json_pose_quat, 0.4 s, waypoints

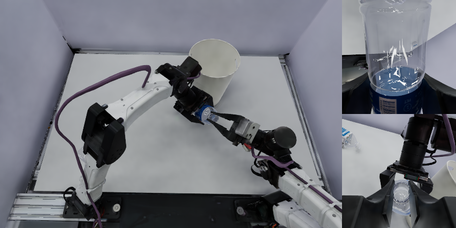R 257 -100 245, 42 90 11, 76 -42 49, 23. L 311 -98 152, -6 -53 -84, 68 -64 36, 56. Camera -27 29 799, 47 0 -88, 2 -100 1
{"right": {"position": [0.257, -0.100, 0.245], "rotation": [0.227, -0.452, -0.490, -0.710], "gripper": 0.023}, "left": {"position": [0.311, -0.098, 0.152], "rotation": [0.248, 0.896, 0.345, -0.128], "gripper": 0.056}}

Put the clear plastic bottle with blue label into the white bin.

{"right": {"position": [0.259, -0.101, 0.241], "rotation": [0.223, -0.456, -0.490, -0.709], "gripper": 0.000}, "left": {"position": [0.312, -0.097, 0.151], "rotation": [0.247, 0.897, 0.346, -0.125], "gripper": 0.023}}
